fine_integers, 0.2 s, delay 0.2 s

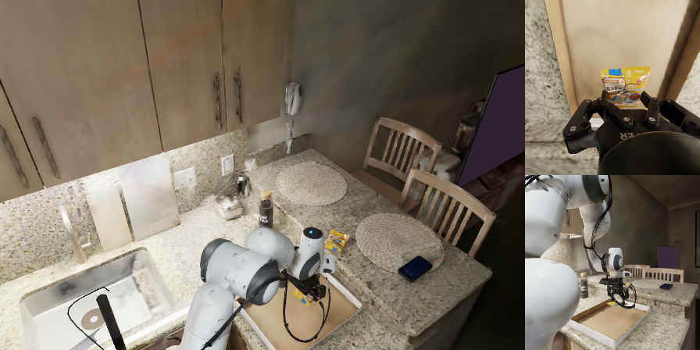R 578 171 85, 5 0 -100, -3 100 0, 76. Camera -152 -501 1354, 48 66 -58, 80 -59 0
57765,17061,8527,-532,30871,38,7645

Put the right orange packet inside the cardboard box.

58299,18205,2341,-628,30408,17,3676
